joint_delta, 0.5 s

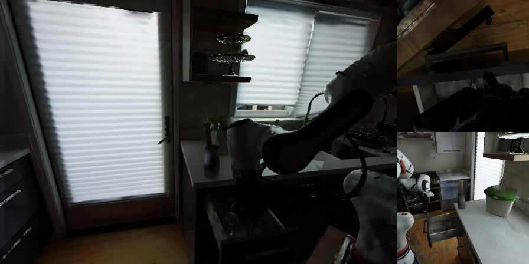R joints 69 -21 -34 -150 -11 118 82, 276 207 35, -21 -12 -97, 57 79 -22, 0. Camera 57 620 475, 76 -58 -29, -60 -80 3

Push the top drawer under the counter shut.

R573548505406553606449500
